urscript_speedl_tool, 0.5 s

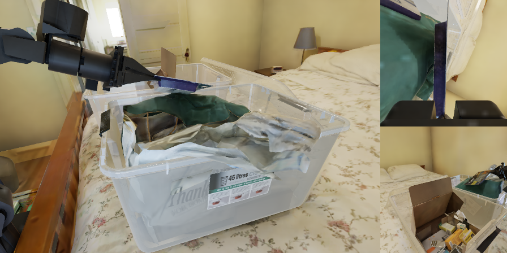R -84 107 451, 81 42 42, 23 -88 42, 1. Camera 397, -4 46 89, 100 8 0

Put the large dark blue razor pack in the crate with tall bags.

speedl(in_tool([0.001, 0.001, 0.000, 0.00, 0.00, 0.00]), a=5)
rq_move(255)
